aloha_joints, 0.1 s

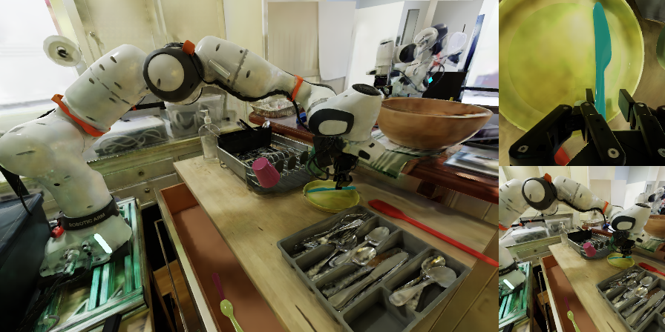R joints -14 55 -14 -64 32 120 -1, 749 -244 47, 17 24 -96, 58 76 29, 32. Camera 184 -640 437, 42 79 -44, 87 -49 -6
[-0.240, 0.964, -0.247, -1.123, 0.562, 2.093, -0.013, 0.38]

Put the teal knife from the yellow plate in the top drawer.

[-0.244, 0.988, -0.241, -1.102, 0.561, 2.095, -0.018, 0.37]
